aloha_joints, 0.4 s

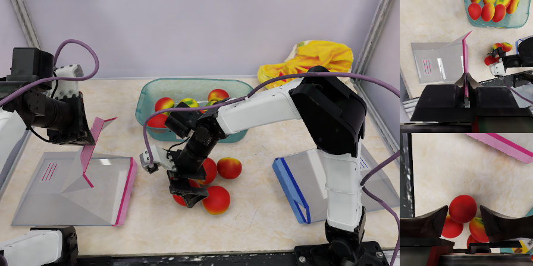R joints 55 108 71 -32 -21 -45, 195 42 42, -12 48 -87, 97 24 0, 87. L joints -4 51 60 -59 13 -7, 210 245 224, 60 -28 -75, -13 -96 25, 4. Camera -332 30 750, 72 -4 -69, -6 -100 0
[-0.077, 0.893, 1.052, -1.033, 0.231, -0.117, 0.05, 0.963, 1.887, 1.234, -0.553, -0.373, -0.787, 1.00]

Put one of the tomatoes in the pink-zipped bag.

[-0.082, 0.891, 1.048, -1.035, 0.219, -0.114, 0.00, 0.965, 1.907, 1.190, -0.499, -0.347, -0.765, 1.00]
